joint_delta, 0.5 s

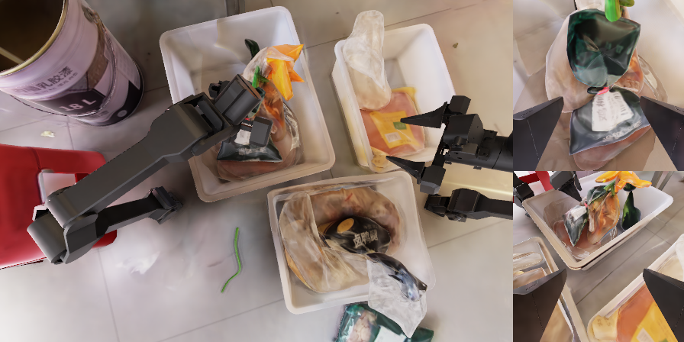R joints 0 71 75 -44 0 -1, 152 -128 287, 32 69 -65, 91 -41 1, 86. L joints -4 77 70 -55 -9 -32, 225 218 189, 41 -26 -87, -32 -94 13, 86. Camera 38 197 723, 11 -4 -99, 0 -100 4

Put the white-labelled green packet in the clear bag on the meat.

L487485562421495488499
